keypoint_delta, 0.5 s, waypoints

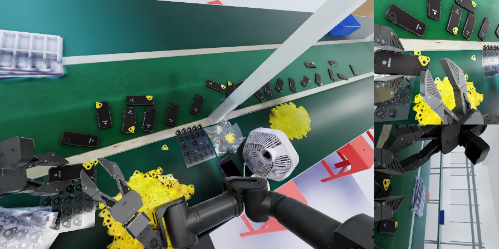R -72 572 105, -72 5 69, 69 0 72, 43. L -145 601 90, 53 83 19, 34 0 -94, 48. Camera 691, 31 85 42, 94 -34 0

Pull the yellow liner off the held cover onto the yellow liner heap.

R499500499503500504497500498 L503494499486500540518500456
